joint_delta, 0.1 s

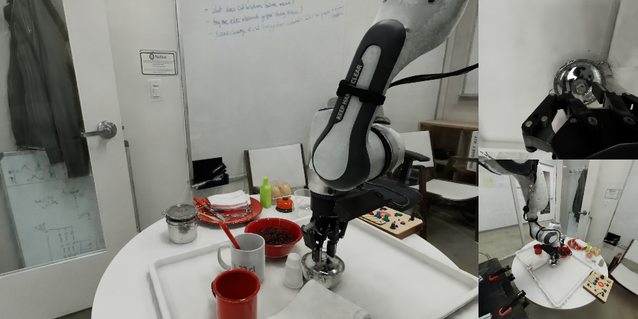R joints 0 47 2 -120 -5 166 3, 544 29 67, 0 0 -100, -5 100 0, 40. Camera 130 468 456, 85 -46 -26, -48 -88 -3

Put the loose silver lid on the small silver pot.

R499492501495500497500506
